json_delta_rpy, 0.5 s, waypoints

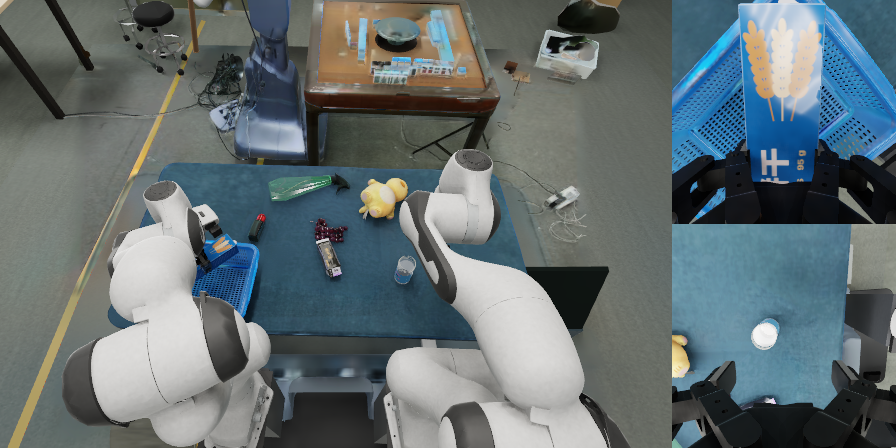R 337 -253 318, 4 0 -100, -100 -1 -4, 85. L 309 387 192, 0 1 -100, -71 -70 0, 44. Camera -186 -10 1157, 56 1 -83, 5 -100 2

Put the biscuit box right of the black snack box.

{"right": {"position": {"x": -31.2, "y": -89.9, "z": 0.1}, "rotation": {"roll": -0.2, "pitch": 0.0, "yaw": 0.3}}, "left": {"position": {"x": 34.5, "y": -127.5, "z": -1.1}, "rotation": {"roll": -0.1, "pitch": -0.4, "yaw": -16.7}, "grip": 0.05}}
